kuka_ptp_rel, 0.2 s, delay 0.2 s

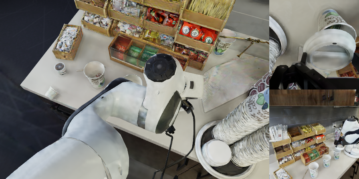R joints -23 -10 18 -139 -9 151 29, 557 -69 168, 34 -17 -92, 47 88 2, 82. Camera 196 -82 848, 41 22 -88, 46 -89 0

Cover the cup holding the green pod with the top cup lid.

PTP_REL {A1 0.15, A2 0.61, A3 0.39, A4 0.73, A5 -0.51, A6 -0.34, A7 0.88}
GRIP(42.6)
